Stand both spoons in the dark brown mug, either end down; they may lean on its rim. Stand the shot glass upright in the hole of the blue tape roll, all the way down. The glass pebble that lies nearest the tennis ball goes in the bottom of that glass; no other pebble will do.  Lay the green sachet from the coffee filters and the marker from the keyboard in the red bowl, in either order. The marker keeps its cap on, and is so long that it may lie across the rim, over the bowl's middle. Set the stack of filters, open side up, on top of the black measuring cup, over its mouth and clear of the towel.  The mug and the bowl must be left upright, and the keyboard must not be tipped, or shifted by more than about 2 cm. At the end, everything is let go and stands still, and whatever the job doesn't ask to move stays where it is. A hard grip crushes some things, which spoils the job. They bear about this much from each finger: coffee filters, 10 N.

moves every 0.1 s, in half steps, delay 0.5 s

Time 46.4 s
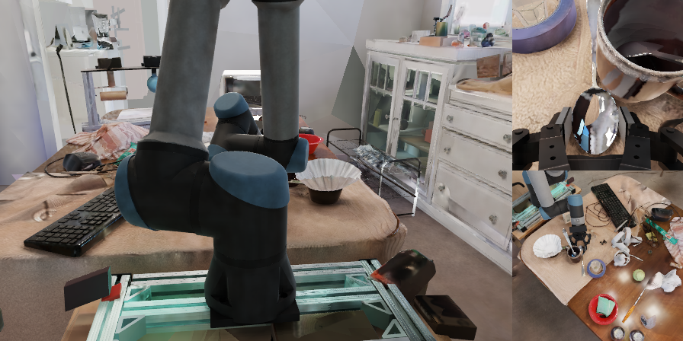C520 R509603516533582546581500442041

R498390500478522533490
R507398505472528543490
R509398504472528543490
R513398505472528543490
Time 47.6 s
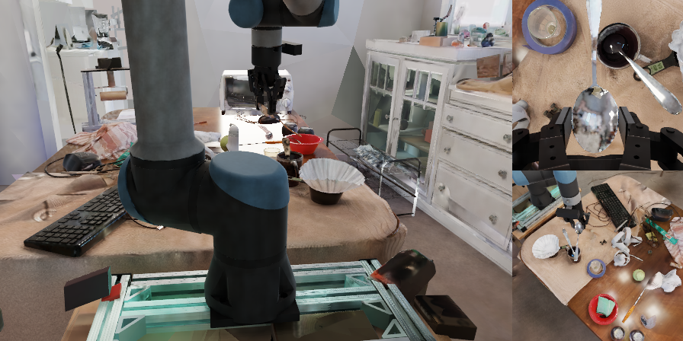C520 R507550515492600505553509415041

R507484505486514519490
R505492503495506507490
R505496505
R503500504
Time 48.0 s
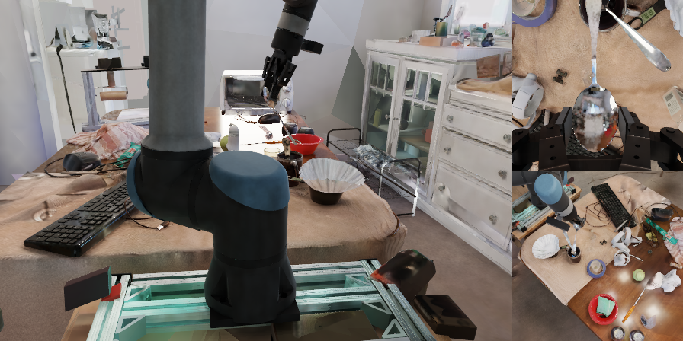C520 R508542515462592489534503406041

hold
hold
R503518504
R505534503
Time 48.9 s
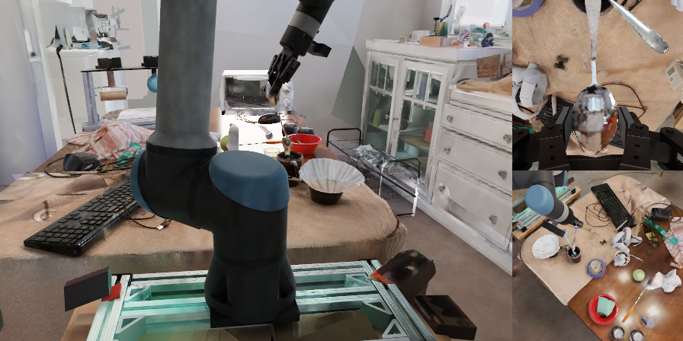C520 R509543516454588487528500404040

R504546499
R502522500500500500518
R502512500500500500518
R502502498500500500518
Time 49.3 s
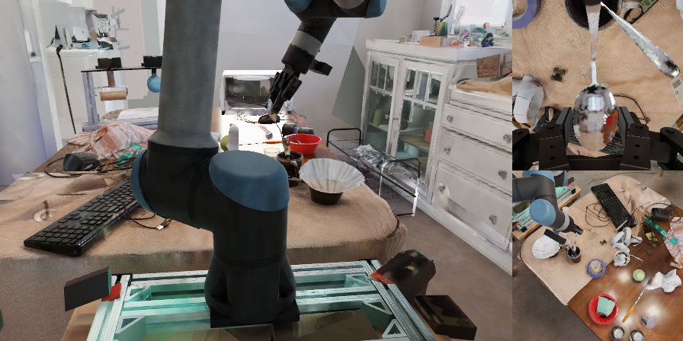C520 R511554516453587486528500404040

R500502498500500500513
hold
hold
hold
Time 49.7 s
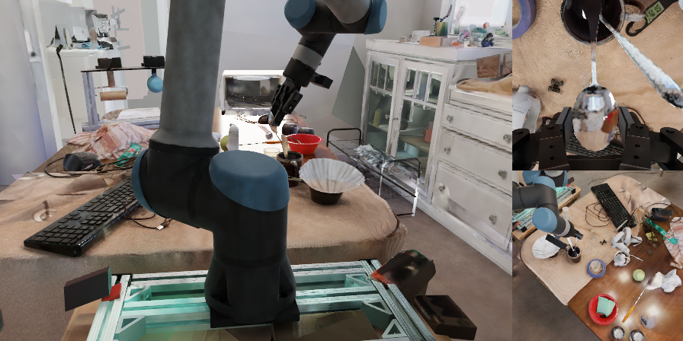C520 R511560516453587486527500404043

hold
R515488505
R530478508
R526456525501500496500
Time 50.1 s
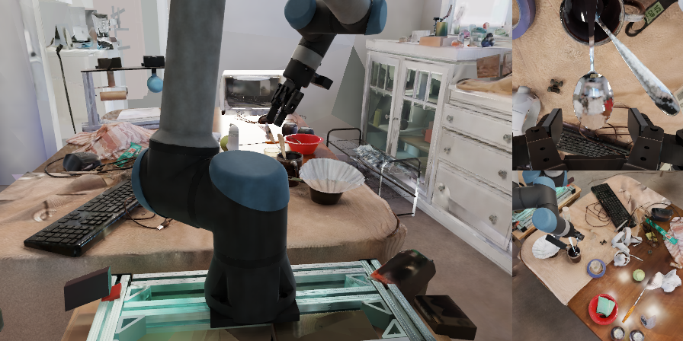C520 R511561516453587486527500404058

R510444537500502492500
R455450546503504483500
R411468543502506479500
R372494535503504477463
R371504529503506477463
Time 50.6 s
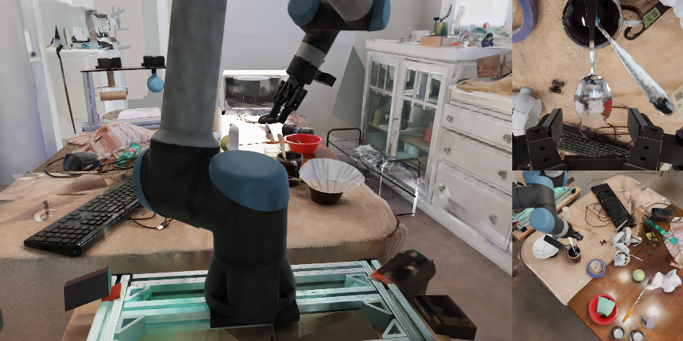C520 R515557517454588487527500404058

R372528515503504477464
R376542505503506477478
R381560496504504479493
R384564494504506479500
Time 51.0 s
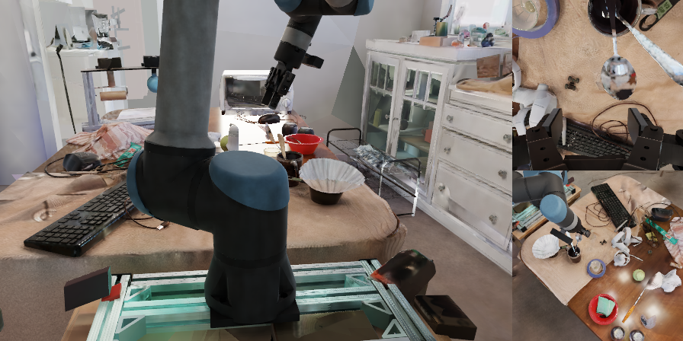C520 R506551524462592489525498403057

R386568491504504479500
R386568491502506479500
R384570492502504481500
R384572492502506481500
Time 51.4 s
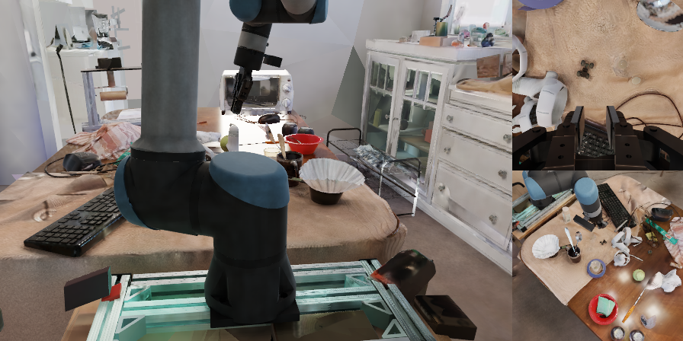C520 R483556527475597492522497402021

R386572491504504479500
R390570490504506479500
R404560491503504483500
R417552495501504485500
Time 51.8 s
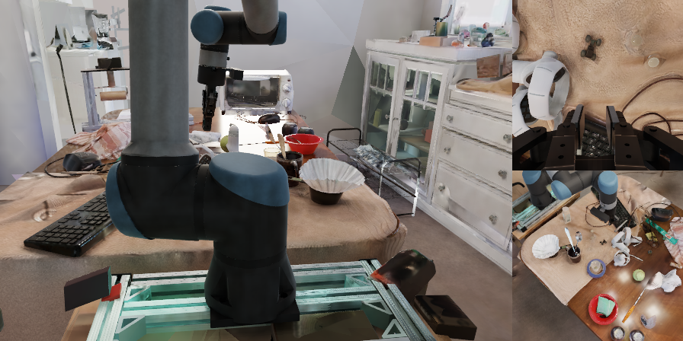C520 R463568526488599495518497402021

R442536498500502490500
R457526499500502492500
R480512500
R488506502
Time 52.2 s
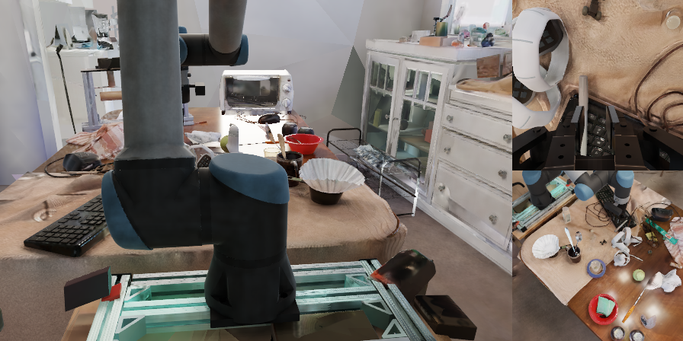C520 R443580524500600497515497401021

hold
hold
hold
hold
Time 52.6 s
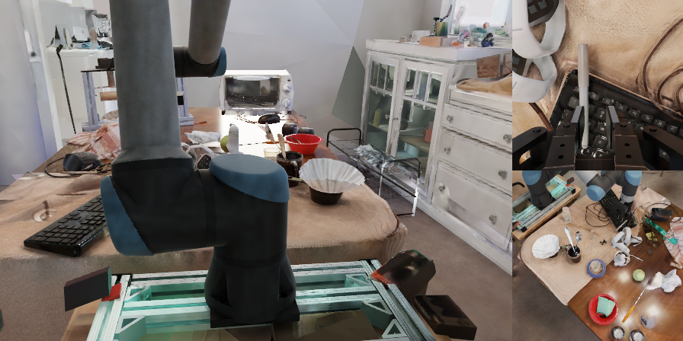C520 R433587523507600497513496401021

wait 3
R503520505
R506540511
R509554512
R509554512
R508544507
R507538503
R506520499
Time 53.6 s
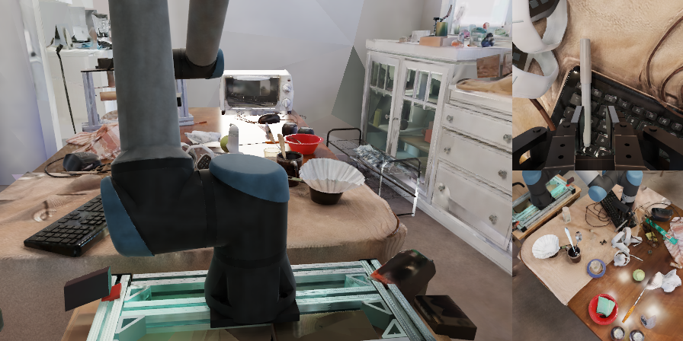C520 R433590524507600498513497401021

R506512499
R506502499500502500479
R506502499500502500479
R504502499500502500479
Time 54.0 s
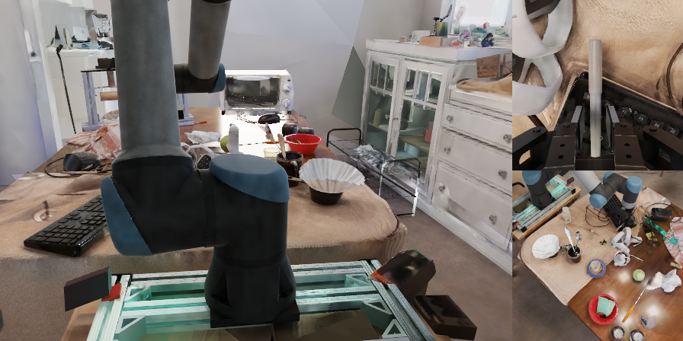C520 R433597526507600498513497401021

R504500497498500500491
R504500497498500500491
R504500497500500500491
hold
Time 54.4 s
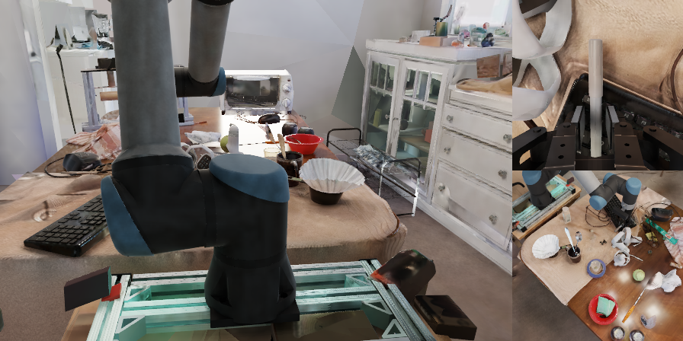C520 R434599526507600498512497401015

hold
hold
hold
R502480500
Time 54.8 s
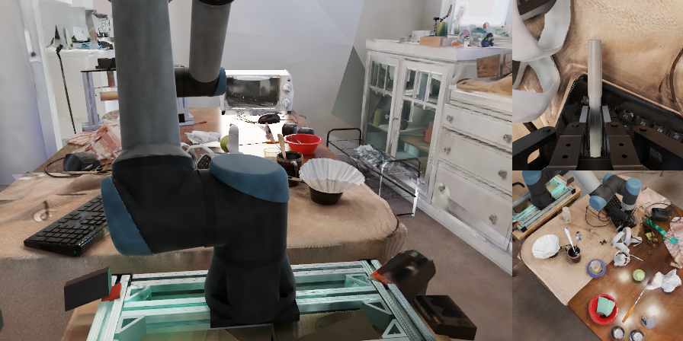C520 R434599526507600497512497401009

R502460500
R518420500
R535394501
R571398516500506502491
R595420533502514502491
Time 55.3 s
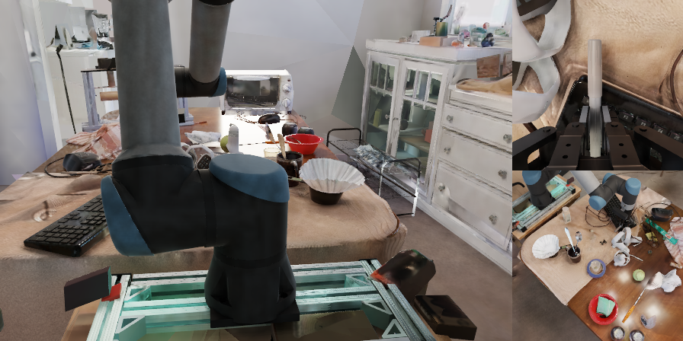C520 R434599526507600498512497401009

R619452549502520502491
R622466554504520501491
R626476557502520502491
R625476560503520504491
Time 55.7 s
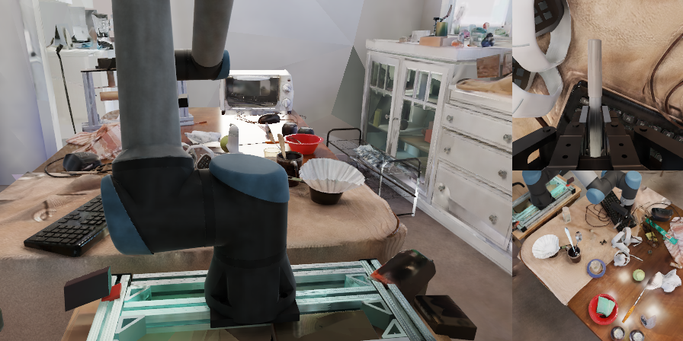C520 R438586526507600497512496401009

R623480562503522504491
R621484562503522504491
R620490567502522502491
R619492571502520502491
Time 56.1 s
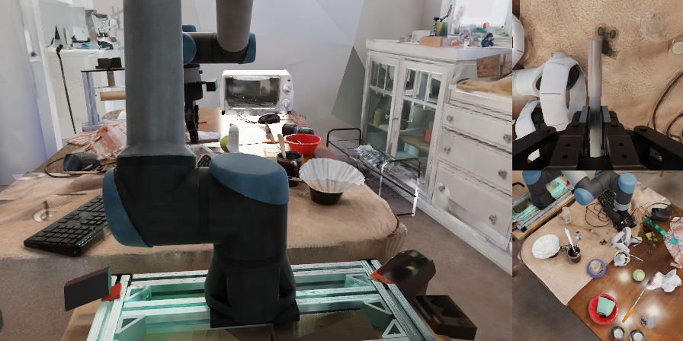C520 R459578533506600497501497400009

R614498578502520502491
R611502581502522502491
R606508588500522502491
R605510590501522504491
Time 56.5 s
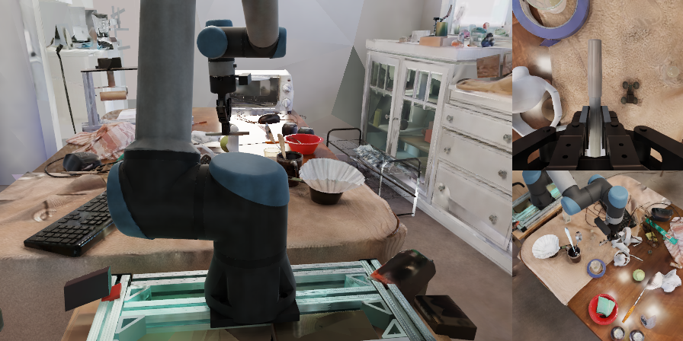C520 R481574544504600498487498401009

R600516598501522504491
R596518598503522504491
R591524602502522502491
R589524602502520502491
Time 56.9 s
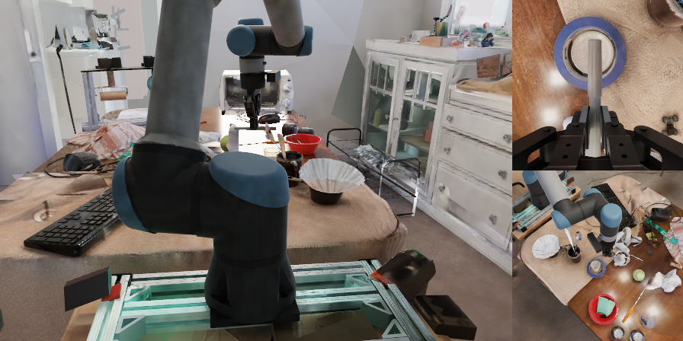C520 R502574557503600498474499403009

R587526604500520502491
R585526603500520502491
R574524589500518502491
R563522575502516502491
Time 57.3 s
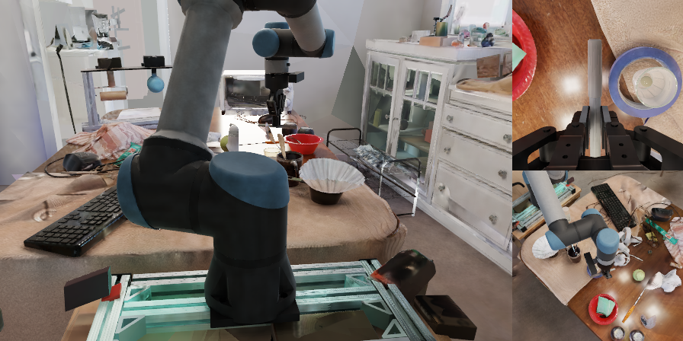C520 R519577574501600499462499408009

R544516552502512502491
R531512539502508502491
R514506518
R506504509
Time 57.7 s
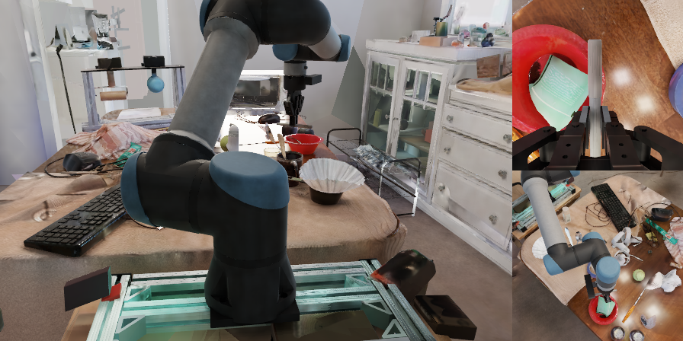C520 R537581595500600499449499414009

hold
hold
hold
hold
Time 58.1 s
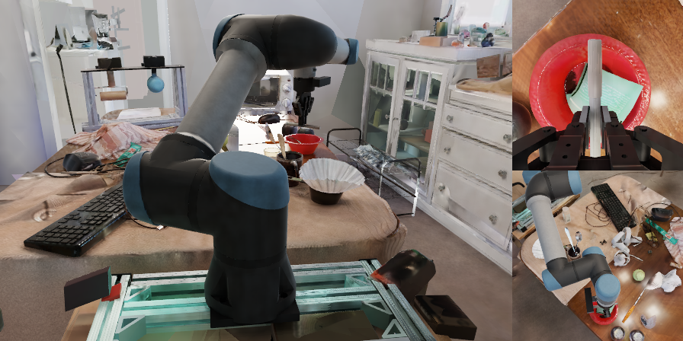C520 R543583602500600500445500417009

R500516500500508500491
R500530500500516500491
R500542500500522500491
R500544500500518500491
R500542500498510500491
R500538498
R500524498
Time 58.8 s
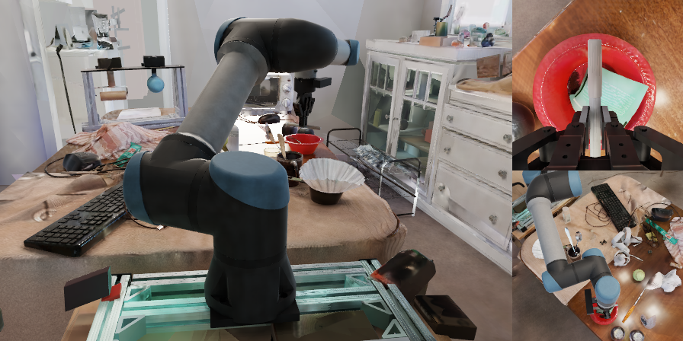C520 R543585602499600500443500418009

R500510498
R500502500500500500521
R500502500500500500521
R500502500500500500521
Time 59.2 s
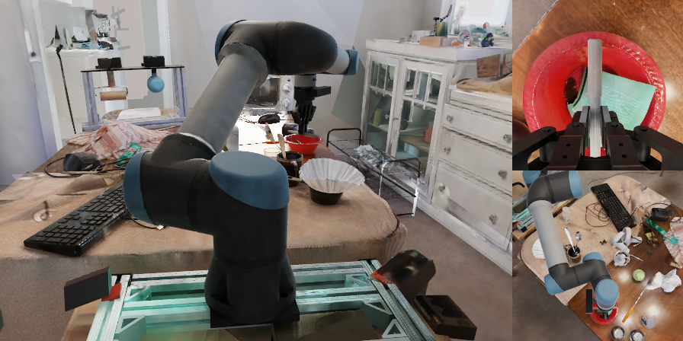C520 R543592602499600500435500424009

R500502498500500500512
hold
hold
R500496502
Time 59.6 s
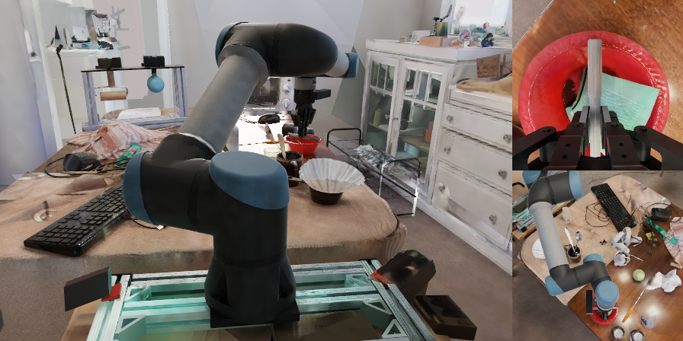C520 R543593602499600500435500424014

R500496500
hold
hold
R500496502
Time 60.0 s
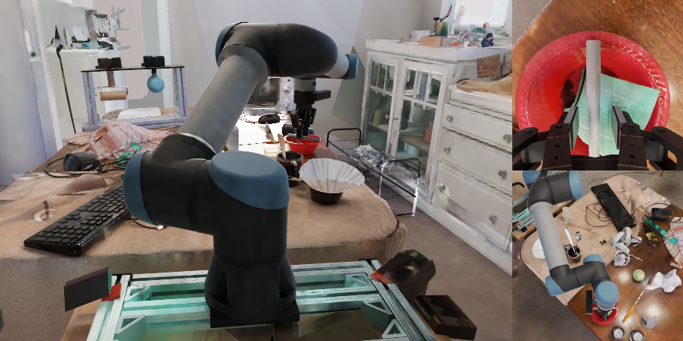C520 R543594602499600500435499424030

R500496502
hold
hold
hold
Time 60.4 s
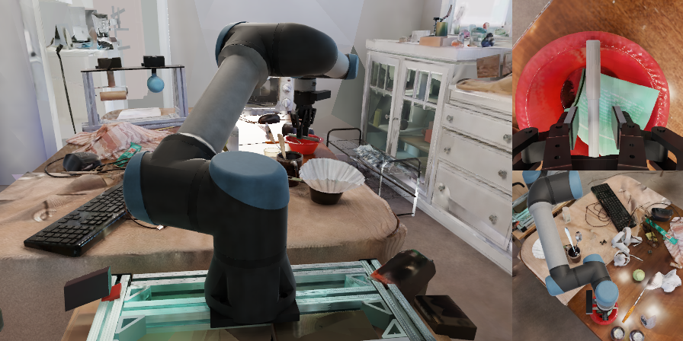C520 R543594602499600500435499424030

R500482498
R502464498
R503428483500500500540
R504406471500500500540
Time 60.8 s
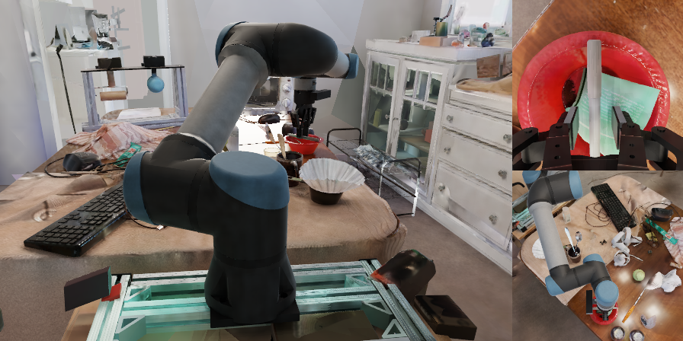C520 R543594602499600500435500424030

R506388452500500500540
R507388443500500500540
R507402443500500500530
R506414450502500500518
R505442466502500500506
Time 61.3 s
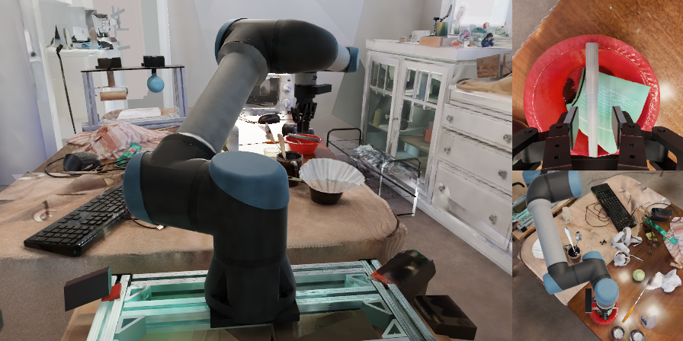C520 R543586601499600500435499424036

R503458475
R500482490
R499490494
hold
